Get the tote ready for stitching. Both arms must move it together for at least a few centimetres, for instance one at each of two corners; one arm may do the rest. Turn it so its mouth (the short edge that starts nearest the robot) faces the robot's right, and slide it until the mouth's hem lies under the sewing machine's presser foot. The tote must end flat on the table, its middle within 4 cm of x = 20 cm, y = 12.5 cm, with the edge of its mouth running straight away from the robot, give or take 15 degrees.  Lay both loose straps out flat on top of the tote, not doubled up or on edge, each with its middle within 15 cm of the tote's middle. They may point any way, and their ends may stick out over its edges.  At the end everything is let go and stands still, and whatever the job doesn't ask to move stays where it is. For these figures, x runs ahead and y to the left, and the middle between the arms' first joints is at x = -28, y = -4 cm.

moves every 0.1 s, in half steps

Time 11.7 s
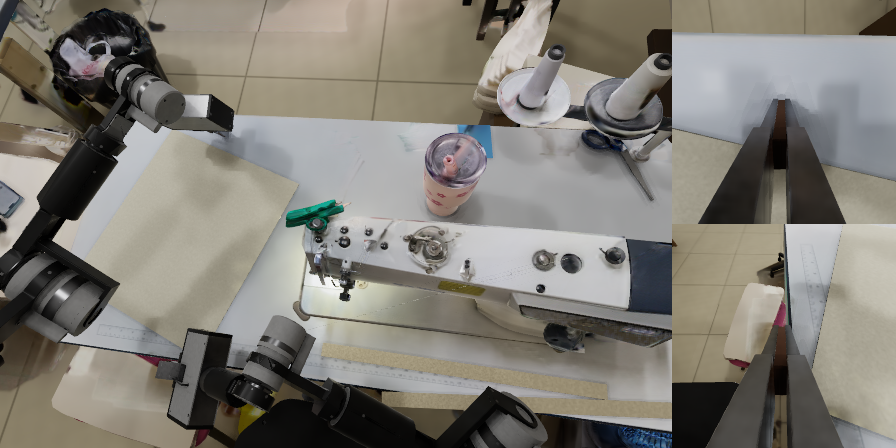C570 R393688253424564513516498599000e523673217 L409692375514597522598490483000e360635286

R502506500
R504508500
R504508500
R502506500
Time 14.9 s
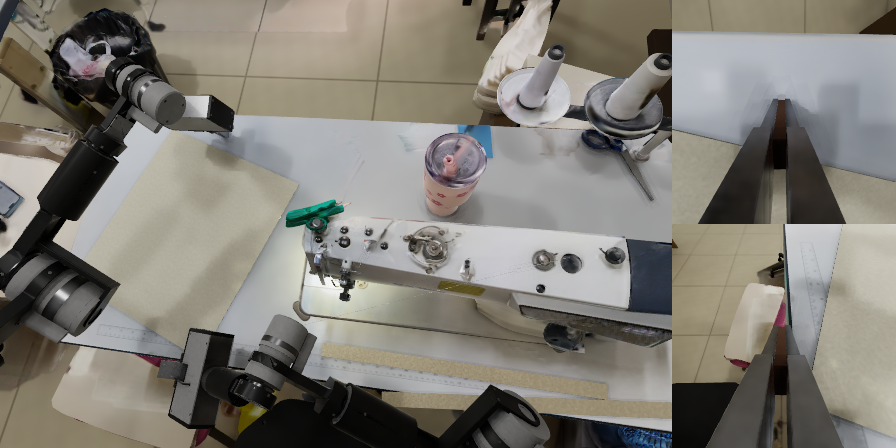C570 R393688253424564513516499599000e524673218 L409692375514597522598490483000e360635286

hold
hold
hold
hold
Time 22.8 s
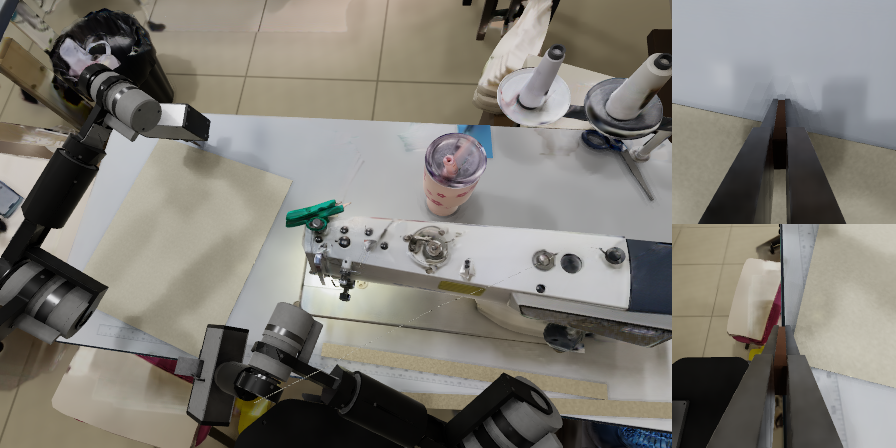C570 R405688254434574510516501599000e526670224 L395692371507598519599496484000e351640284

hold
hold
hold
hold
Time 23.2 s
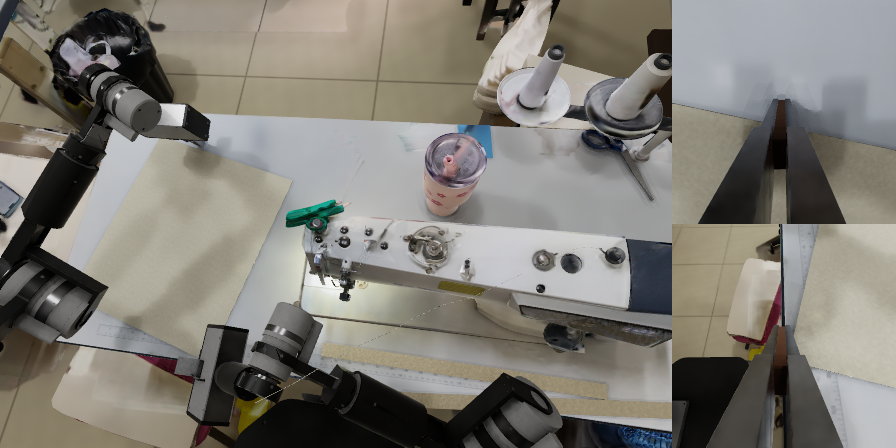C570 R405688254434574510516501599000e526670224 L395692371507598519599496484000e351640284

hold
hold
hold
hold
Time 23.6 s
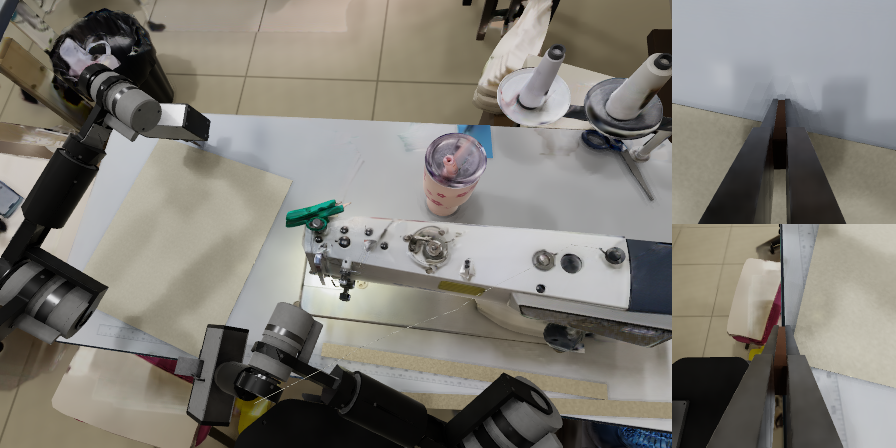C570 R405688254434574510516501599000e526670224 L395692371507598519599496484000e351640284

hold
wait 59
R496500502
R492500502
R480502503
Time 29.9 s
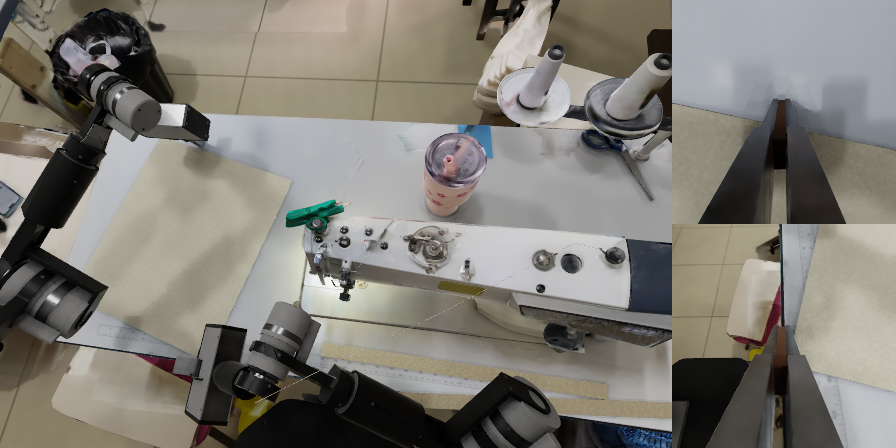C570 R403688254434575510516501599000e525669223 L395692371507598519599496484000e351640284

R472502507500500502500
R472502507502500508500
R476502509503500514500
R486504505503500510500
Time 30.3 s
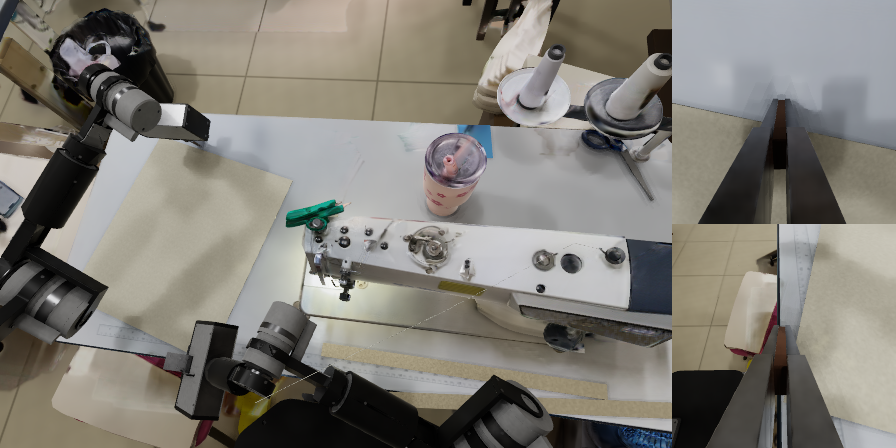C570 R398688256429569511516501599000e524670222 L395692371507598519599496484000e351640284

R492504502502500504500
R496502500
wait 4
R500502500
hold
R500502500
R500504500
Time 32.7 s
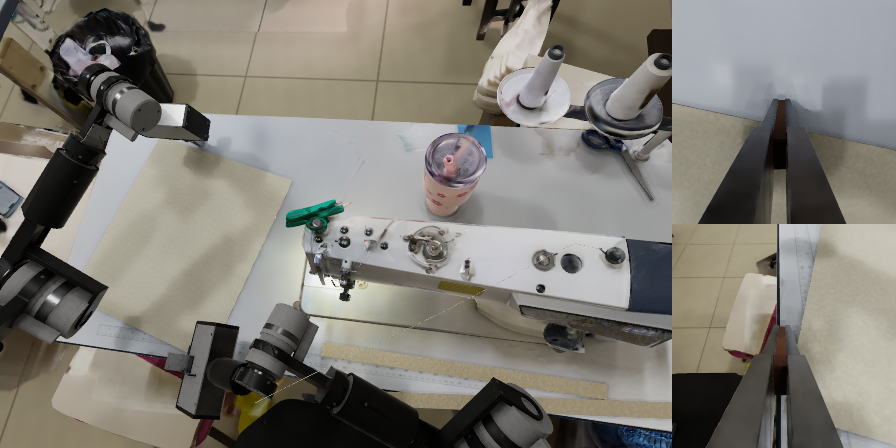C570 R397690256428569511516500599000e524671221 L395692371507598519599496484000e351640284

R508498500500500496500 L492500500
R516500501500502494500 L484500499
R530500502499502488500 L466500494496500504500
R542500502497500482500 L448500489494500508500
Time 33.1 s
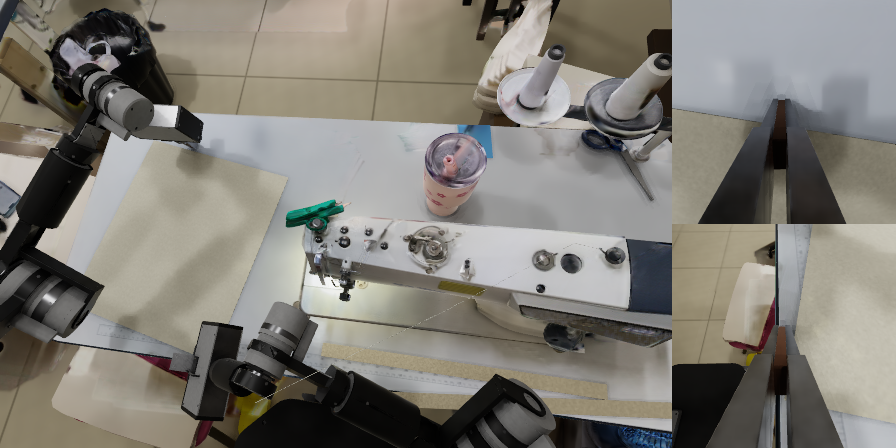C570 R402690256434574511516500599000e525669223 L389692370505598517599498484000e348641285

R546498508497500482500 L443500487492500508500
R548498510497500484500 L441502483490500505500
R545498512499500484500 L441502479490500505500
R545500512499500484500 L441502479490500503500
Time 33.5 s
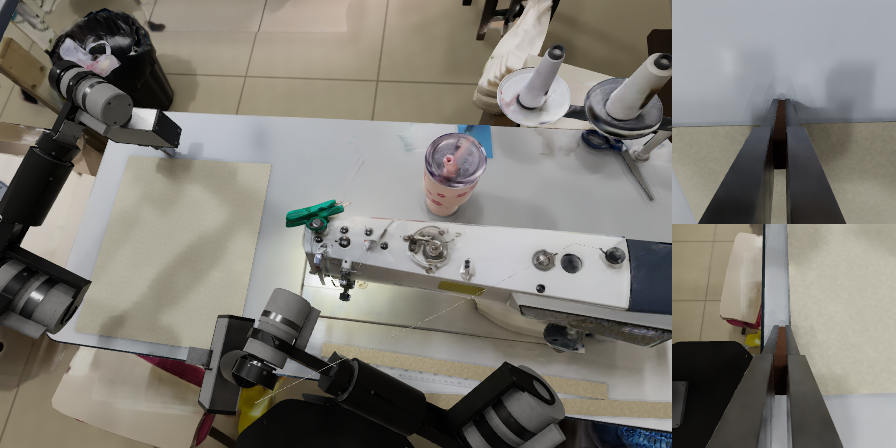C570 R413691257445583509516500599000e527665229 L376692365501600509599501484000e342640285

R543500516501502486500 L441502475488500501500
R541498518503502486500 L441500471486500501500
R541498522505502486500 L441500469490500501500
R539500526507502488500 L442500467494500500500
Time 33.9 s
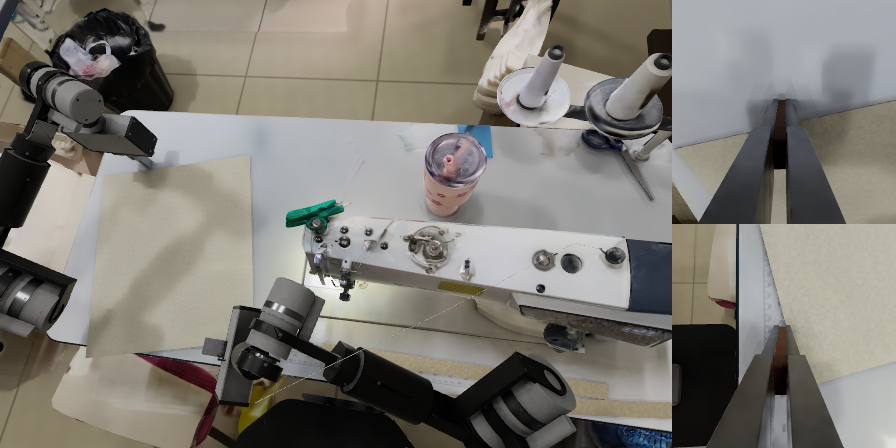C570 R422691262454588512517496598000e529662233 L363692359500600501599500484000e334642283

R537500528507502488500 L444502463
R537500530507502488500e502496504 L444502461
R532498534506502490500e500498502 L446502457
R530500536505504490500 L448502453
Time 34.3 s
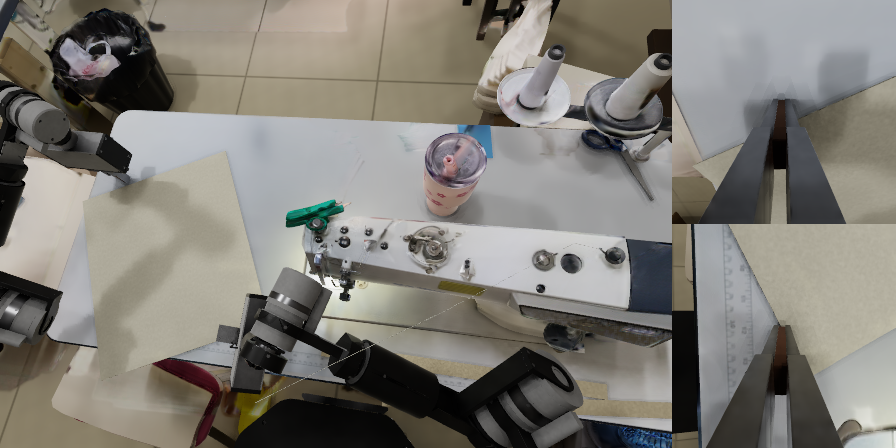C570 R430691269462591517518490598000e530660235 L351692350500600500599500483000e323649277

R528500539506504490500 L450502451
R524498541508502492500 L450504449
R522500545508502494500 L453504446
R518500549508502494500e496498500 L457502444e472536461
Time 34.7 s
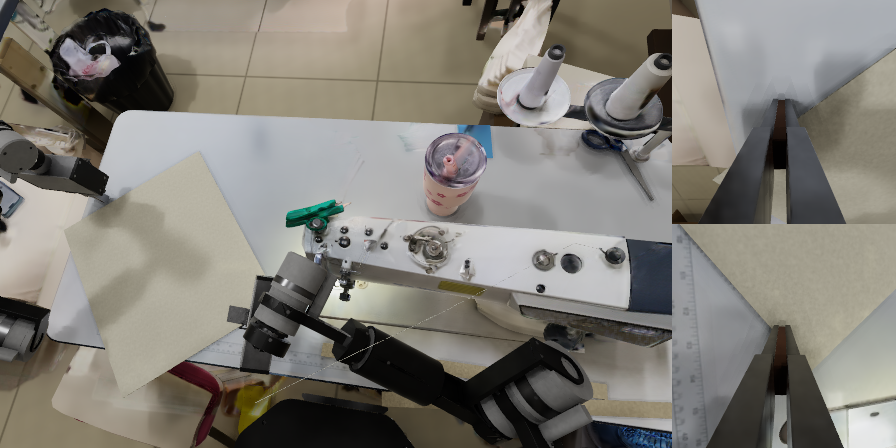C570 R435690278467592523519483597000e532658238 L340692338500600500599500484000e313657269

R514500549510502495500e492502496 L459502444e476536459
R508500544512502497500 L463502442
R508500544514504499500 L465502438
R508500544516504499500 L467502438
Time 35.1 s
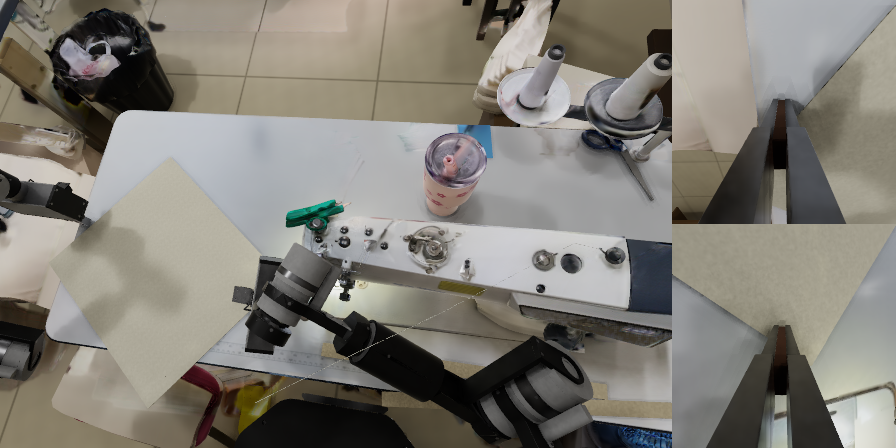C570 R436690289470589533521473594000e532658238 L332692325500600500599500483000e307664260

R504498544520504499500 L469502436
R502498544524504501500e501522482 L471502434498498502500
R500500538524502503500e499530476 L475500435492498506500
R494500530520502505500 L477498437486500509500
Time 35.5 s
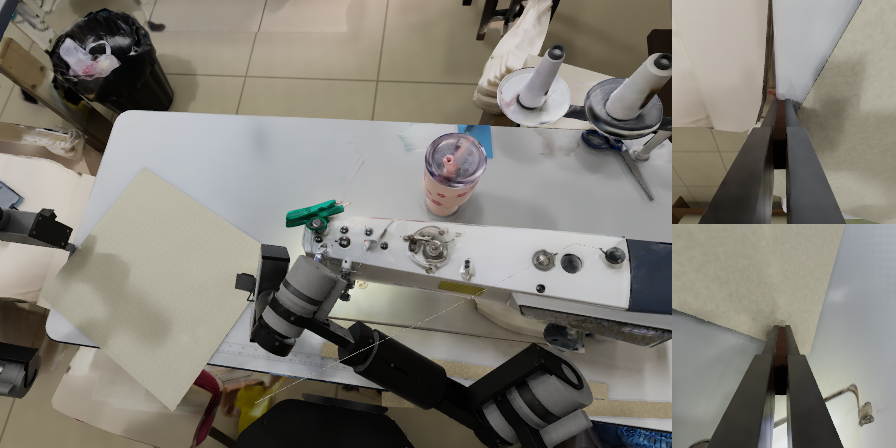C570 R436690298469582549523457587000e533661236 L326692310497600495599502484000e303668253

R497500522512502503500 L484500457490500507500
R499502512 L493500478494500504500
R500500506e493508490 L499500490e512508499
Re495510490 Le512508499
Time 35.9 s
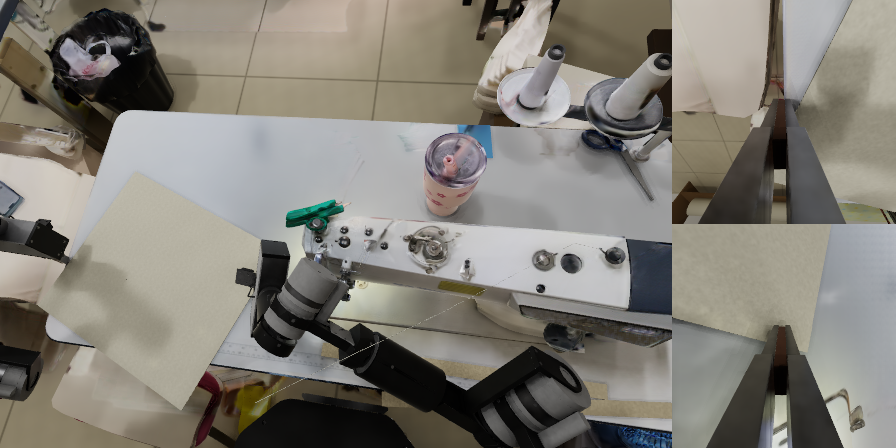C570 R436690301469580552524454585000e533662234 L324692305494599491599504484000e304669252

hold
hold
hold
R503486488
R507470476
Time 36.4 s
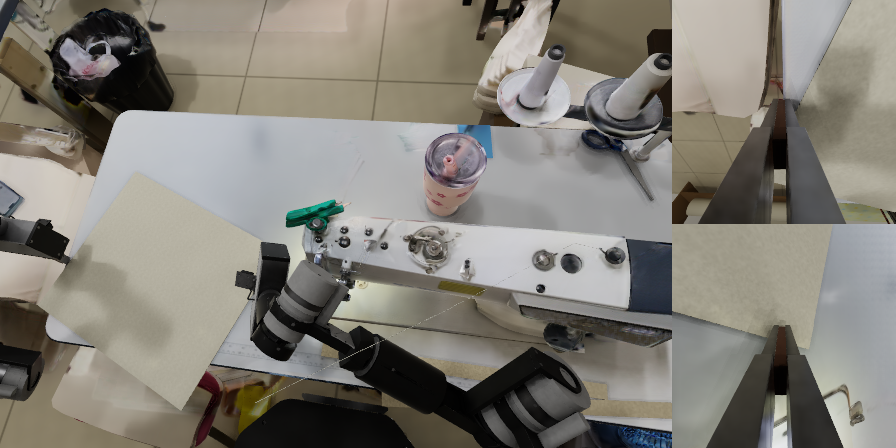C570 R437688299469580552524454585000e532663233 L324692305494599491599504484000e304669252

R481468441495496510500
R455474408489492519500
R437486393485490523500 L500500498
R428496388483490525500 L502500498
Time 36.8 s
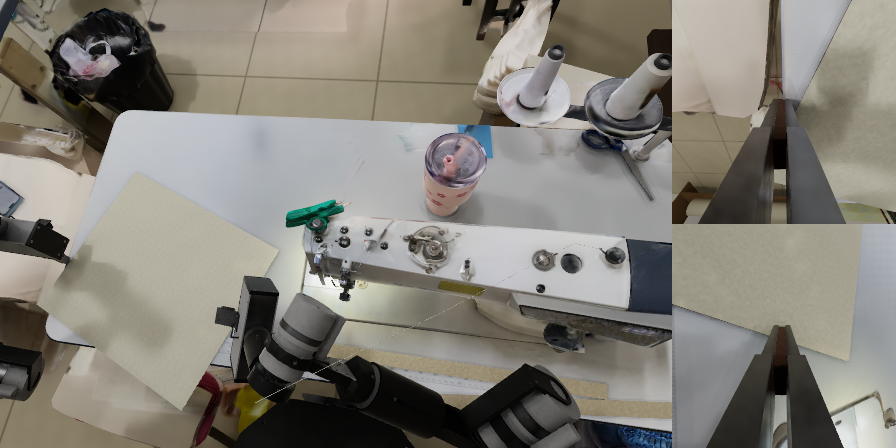C570 R426683278455579542524465591000e530668228 L324692305494599491599504484000e305669252

R426500388483490525500 L504500496
R426500388483490523500e482526461 L506500494
R426500388483490523500e486522463 L508500494e520510501
R427500390483490523500 L510500493498500502500e522510501
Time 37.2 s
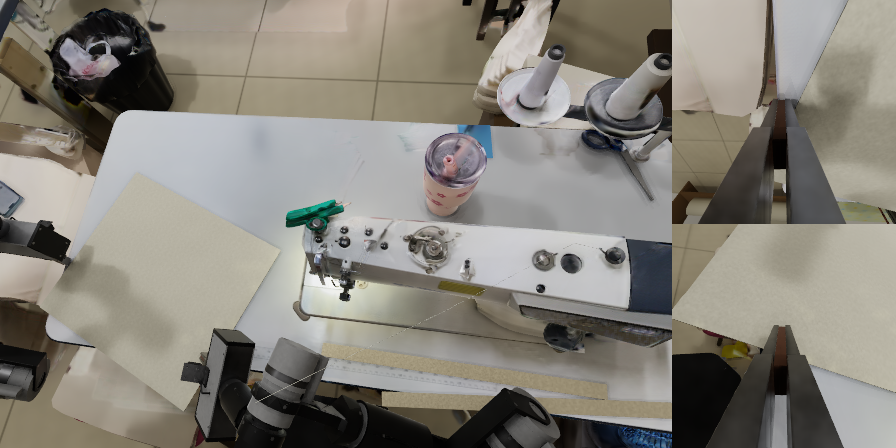C570 R410683254438573528522482596000e526674217 L325692304494599490599505484000e307671252

R428500388481490525500 L514500491
R426498386483490525500 L514500491
R439514405485492519500 L517500489498500502500
R450528423487494515500 L517500487
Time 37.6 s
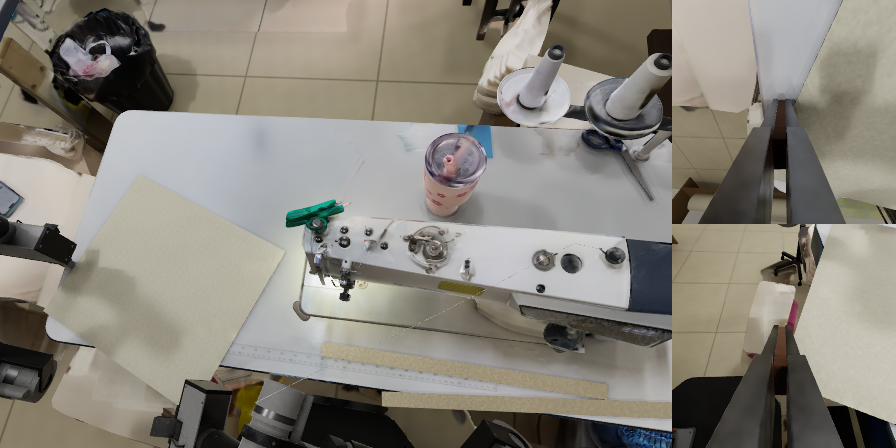C570 R395685231424564514517498599000e522680205 L329692302493599489599506484000e310672252

R474532459494496508500 L521500487496500502500
R497534490 L523500485
R518520505498500494500 L525500483498500502500
R536504510499502488500 L525500481496500502500
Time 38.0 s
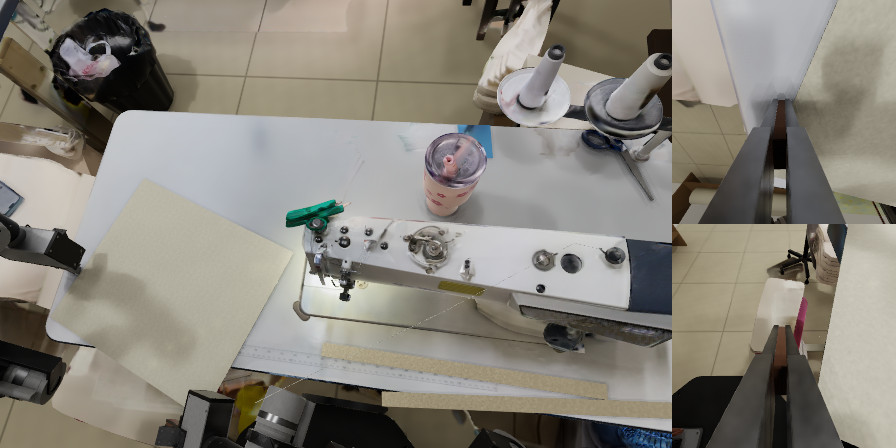C570 R396691228426566512516500599000e523682202 L333691299491599486598507484000e314673252

R539498512499502486500e498496508 L527500481496500502500
R541498512497500486500e497494510 L529500481496500502500
R539496516497500486500 L529502489
R539498520499500484500 L526502497
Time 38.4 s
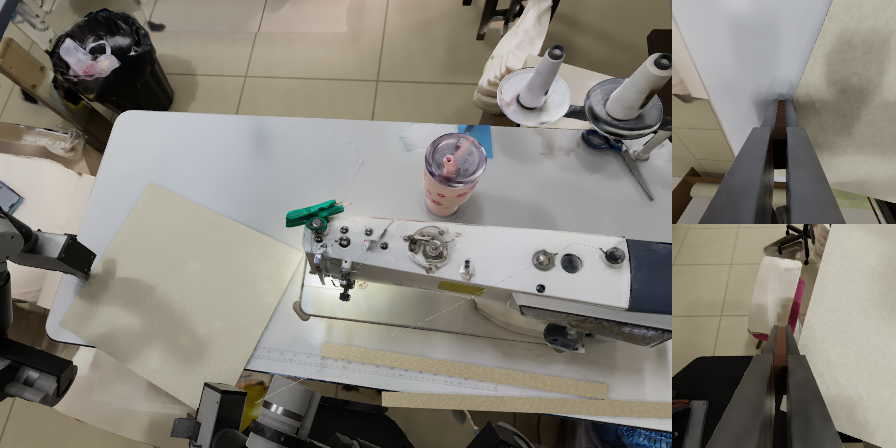C570 R405691231434575510516500599000e523681205 L338691296490598484598508484000e319674253

R555496527497500478500 L536500498500500496500
R500500500500500500500 L500500500500500500500
R500500500500500500500 L500500500500500500500
R528506503497500488500 L506502498
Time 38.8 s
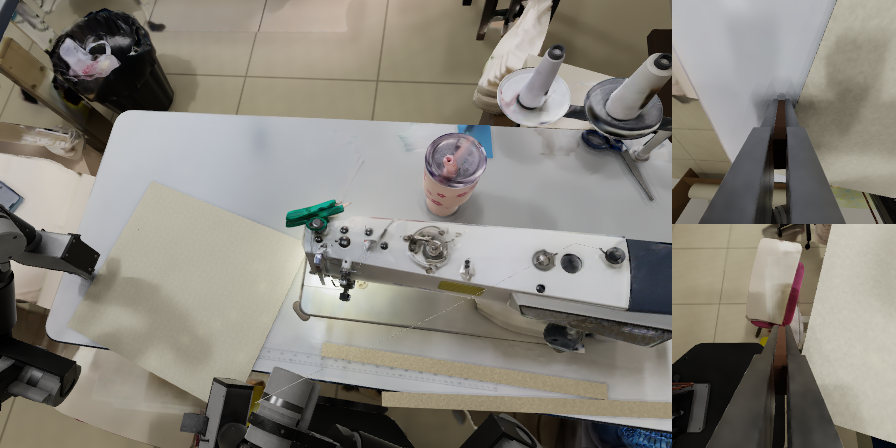C570 R410692232440579509515501599000e523679208 L341691296491598484599507484000e321675253

R504496506
hold
R486494499502500508500
R470490496503500514500 L498502498
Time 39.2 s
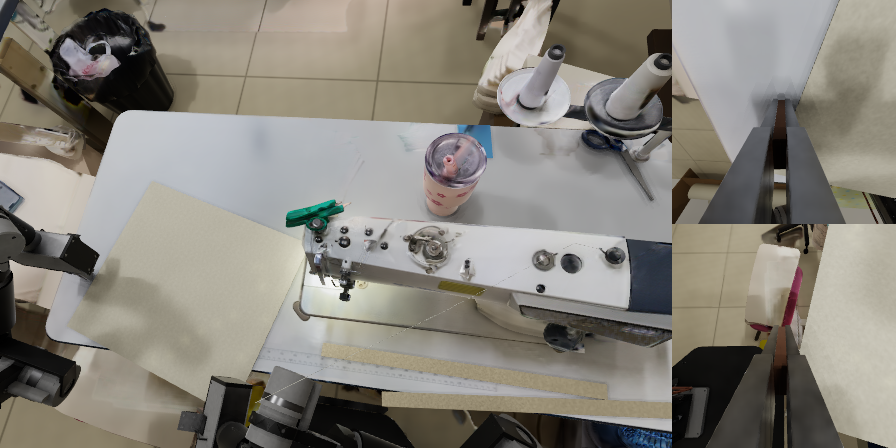C570 R409691233438578510516500599000e523679208 L340691296491598484599507484000e320675253

R518496509500500494500 L518502497
R567500527495500474500 L540500496500502498500
R572496538495500474500 L548500498502502496500
R570496538497500474500e517462565 L548500498502500496500
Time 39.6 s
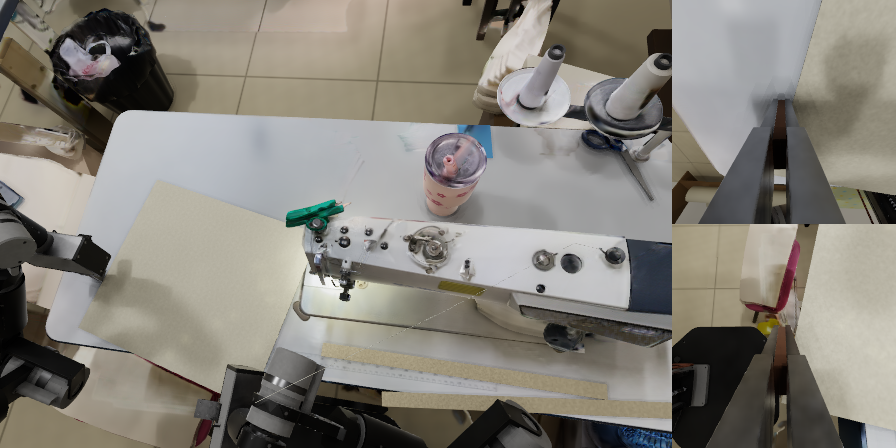C570 R421691238451587507515501599000e524674216 L348692295492599485599505484000e326676254

R572498538497500472500e519458569 L550502499500500496500
R574500540497500472500 L550502499502500496500e522500505
R572500540497502474500 L550500499e520500505
R500500500500500500500 L500500500500500500500
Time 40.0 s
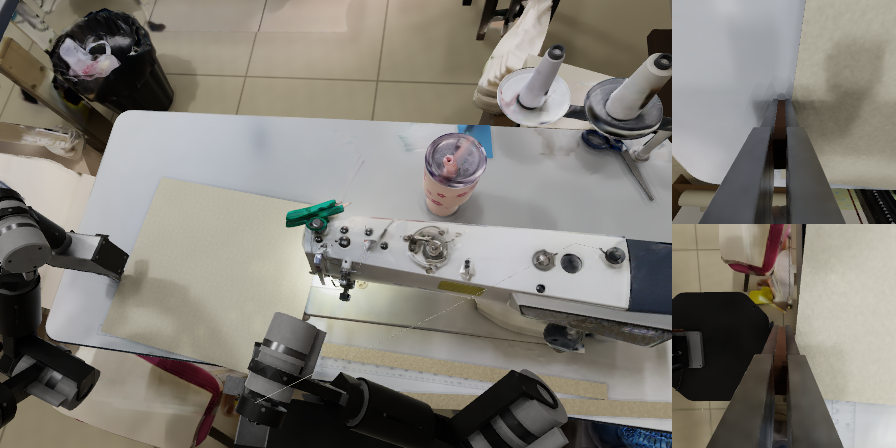C570 R435691245468595505516500599000e527667227 L357691295494599486599504484000e331676254

R500500500500500500500 L500500500500500500500
R526502509499500490500 L528502499
R506498506 L510502499
hold
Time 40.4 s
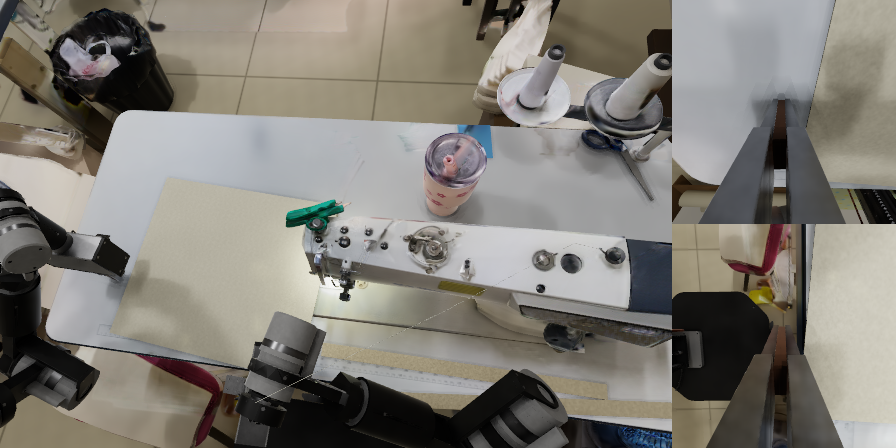C570 R435691245469595505516500599000e527667227 L357692295494599486599503484000e331676255

R486498493500500506500 L496500500
R473496487501502510500 L492500500
R518500509498502494500 L518500499500500498500
R562502531495500478500e516468541 L544500498502500496500
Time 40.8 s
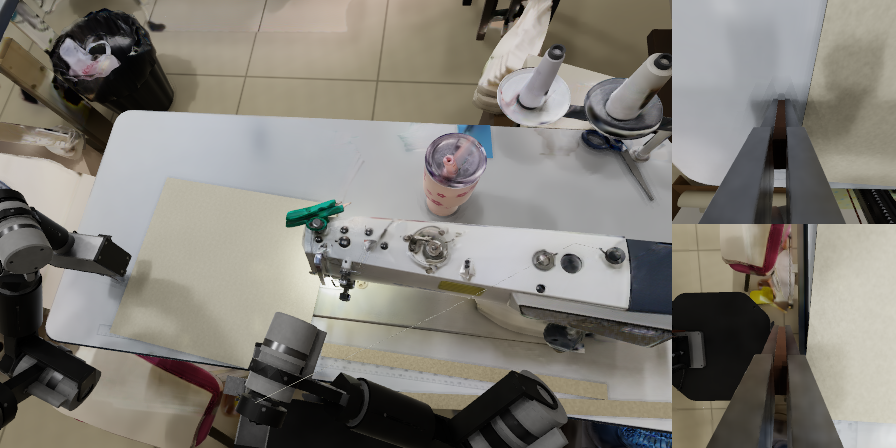C570 R437691245471596504516501599000e527667227 L360692295495599486599503484000e333676255

R570500536497500474500e518466545 L550500499
R570502534497500476500 L550502499502500498500
R559502523497500482500 L546500498
R551500513499500484500 L540500498502500498500
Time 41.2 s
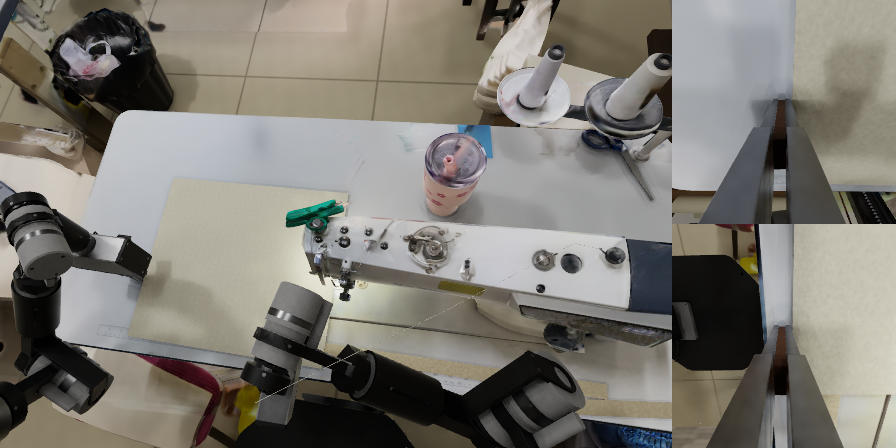C570 R452692251488599502517500599000e531661234 L370692295497599488599501484000e339676255

R538500506498498492500 L532500500e508498504
R526500501 L524500499e504496506
R516500501 L514500499
R508500500 L510500499
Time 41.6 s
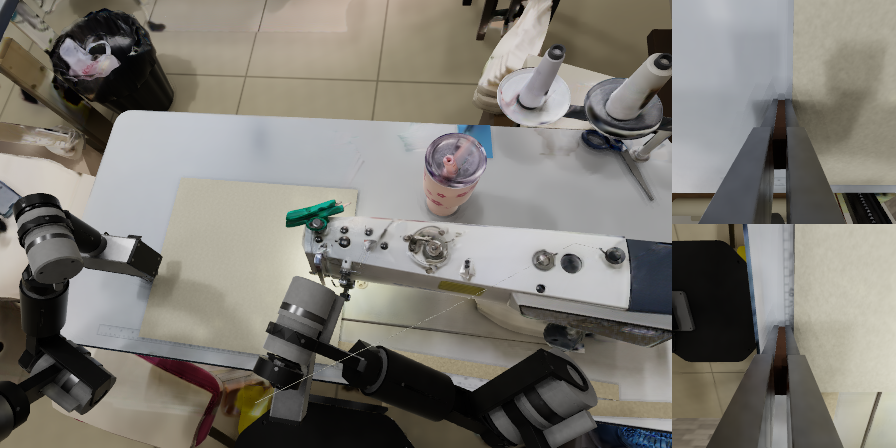C570 R457692252490599501516501599000e534661235 L375692294497599488599501484000e341676256

Re496508492 L504500500
Re492508492
hold
hold
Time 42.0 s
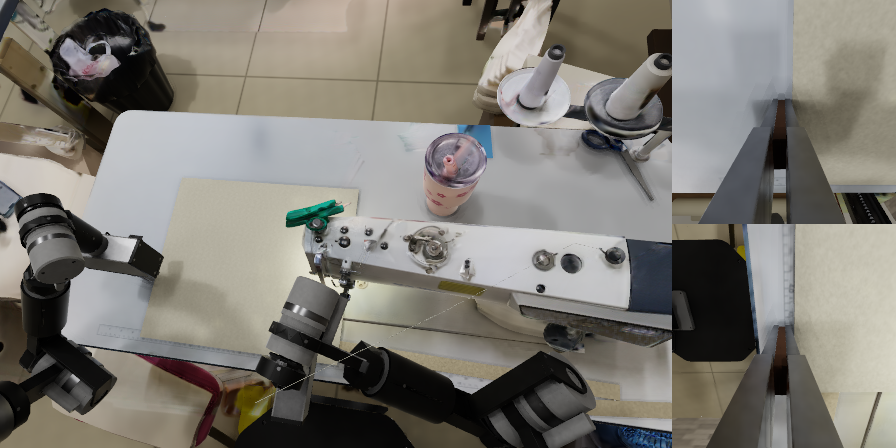C570 R458692252490599501516501599000e534662234 L375692294497599488599501484000e342676256

hold
R498486494 L490484501500500500533
R499472486 L482468503500500500533
R529460479500502498500 L508462498504520492515
R559452477500504496500 L538460492507542484500
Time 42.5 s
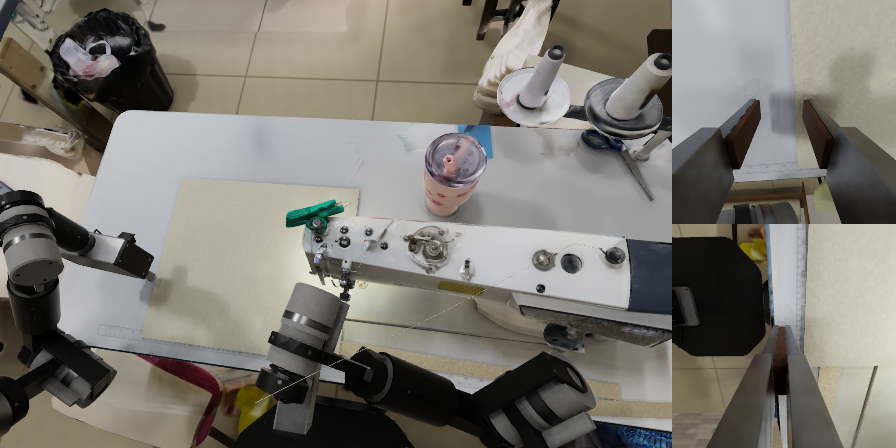C570 R460686248491600501516501599000e533661235 L375686294499599490597499477032e342674258

R581464484500504496500 L565474483509554480500
R597476489500504496500 L585486480511560479500
R603480489500506496500 L587488478511562479500e501494510
R603482489498506496500 L587488478509562478500e516496505
